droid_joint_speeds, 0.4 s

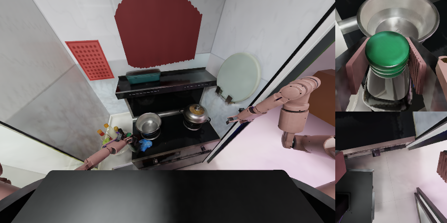R joints -72 54 120 -129 56 136 23, 436 -438 397, 30 0 -95, 4 -100 1, 81. L joints -59 -81 155 -133 68 70 -58, 403 272 302, 79 -19 -58, -24 -97 -1, 34. Torso joints 352. Base. Camera 59 -1 903, 69 0 -72, 0 -100 0

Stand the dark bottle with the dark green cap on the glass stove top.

[0.00, 0.00, 0.00, 0.00, 0.00, 0.00, 0.00, 0.00, -0.13, -0.07, -0.01, 0.18, -0.15, -0.10, 0.07, 1.00, 0.000, 0.000, 0.000, 0.000]
